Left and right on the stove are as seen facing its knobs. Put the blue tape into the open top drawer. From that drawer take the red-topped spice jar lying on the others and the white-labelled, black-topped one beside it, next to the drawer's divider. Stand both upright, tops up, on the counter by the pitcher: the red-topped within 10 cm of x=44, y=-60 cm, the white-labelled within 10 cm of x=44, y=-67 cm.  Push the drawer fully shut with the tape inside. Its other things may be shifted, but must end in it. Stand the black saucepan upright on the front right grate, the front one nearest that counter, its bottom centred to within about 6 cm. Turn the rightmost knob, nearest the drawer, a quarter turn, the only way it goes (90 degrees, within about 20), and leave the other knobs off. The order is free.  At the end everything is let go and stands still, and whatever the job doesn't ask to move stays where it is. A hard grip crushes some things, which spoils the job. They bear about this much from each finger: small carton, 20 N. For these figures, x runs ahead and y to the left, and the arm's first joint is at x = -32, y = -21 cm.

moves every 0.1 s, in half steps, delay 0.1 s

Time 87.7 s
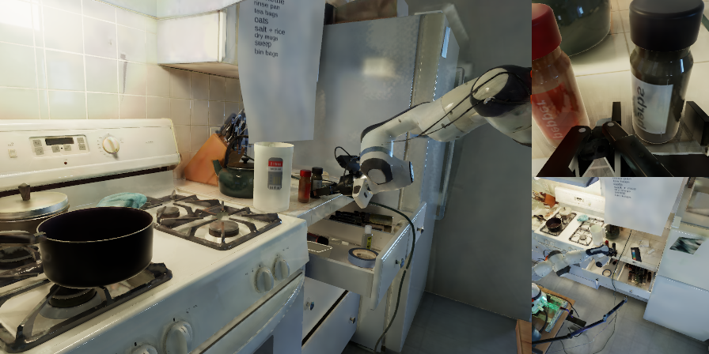C511 R542575554424538553560507580063e627493430

hold
hold
hold
hold
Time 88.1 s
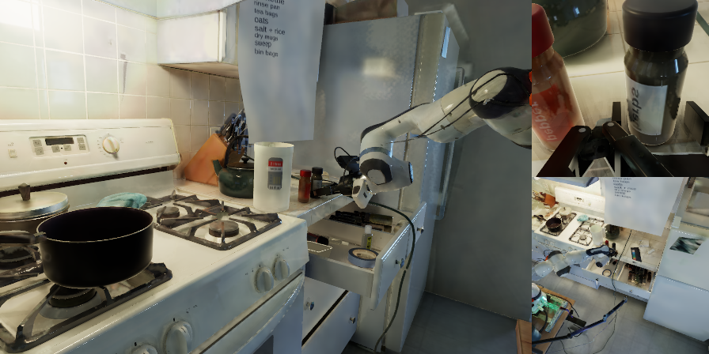C511 R543575555424537554560507579063e627493430

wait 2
R522488482
R545478466
R576464441
R603452417498500500500
R619452384495500493489
R625456354494498487489
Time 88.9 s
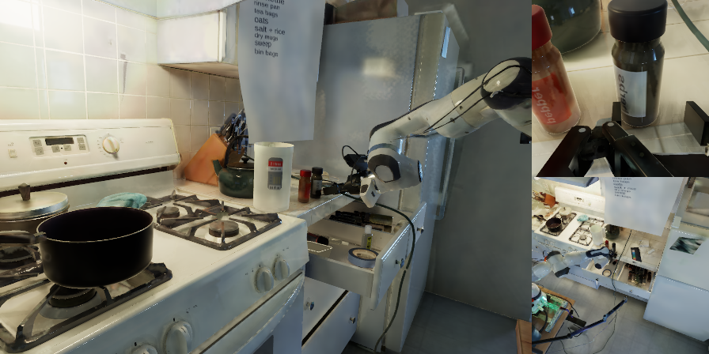C511 R551573552426538555562508578061e633487428

R621468327491498480480
R618478312490498478489
R620486304488498475480
R624490303489500473489
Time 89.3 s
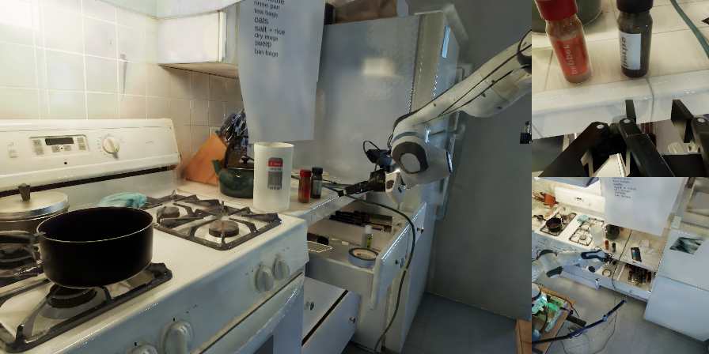C511 R567569536430546555564506577040e642470419

R625498306491502474480e494366357
R625504308492504476490e484380355
R620518311493504480483
R618526314494504487492
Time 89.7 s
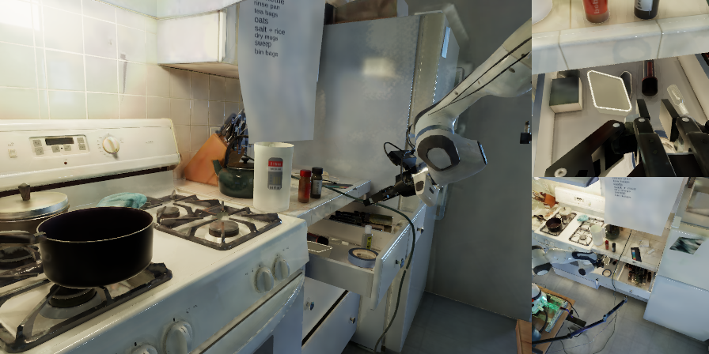C511 R583571514438558552565502576018e643454405

R614538322496504491487
R611546329497504493493
R585566357499504496491
R560580383
